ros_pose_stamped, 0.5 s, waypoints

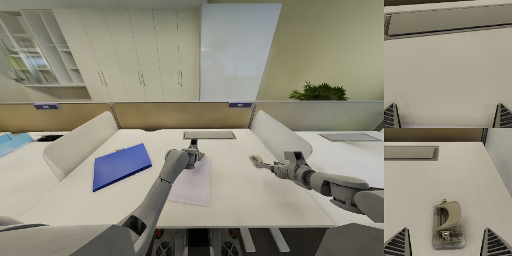R 326 -420 79, 82 0 -57, -1 -100 0, 90. L 478 -5 17, 76 -15 -64, -19 -98 0, 118. Base. Camera -123 26 582, 87 0 -50, 0 -100 0
right_pose: {position: {x: 0.3260, y: -0.4202, z: 0.0787}, orientation: {x: 0.887, y: -0.002, z: 0.462, w: 0.002}}
right_gripper: {position: 0.0901}
left_pose: {position: {x: 0.4785, y: -0.0051, z: 0.0167}, orientation: {x: 0.900, y: -0.086, z: 0.425, w: 0.042}}
left_gripper: {position: 0.1181}
base: {forward: 0.0000, left: 0.0000, turn_left: 0.000}

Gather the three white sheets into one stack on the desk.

right_pose: {position: {x: 0.3262, y: -0.4202, z: 0.0789}, orientation: {x: 0.886, y: -0.002, z: 0.463, w: 0.001}}
right_gripper: {position: 0.0897}
left_pose: {position: {x: 0.4216, y: -0.0006, z: 0.0162}, orientation: {x: 0.903, y: -0.067, z: 0.423, w: 0.032}}
left_gripper: {position: 0.1185}
base: {forward: -0.0001, left: -0.0001, turn_left: -0.001}
